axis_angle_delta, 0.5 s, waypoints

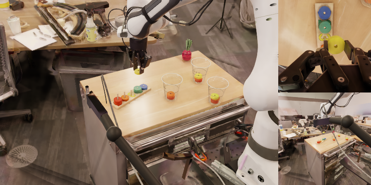R 609 165 144, 0 0 -100, -94 -34 -1, 36. Camera -492 669 913, 73 -34 -59, -42 -91 0

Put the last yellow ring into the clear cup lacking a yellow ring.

position: -7.9 -12.9 1.1; rotation: -0.06 0.43 0.90 1.6; gripper: 2.6
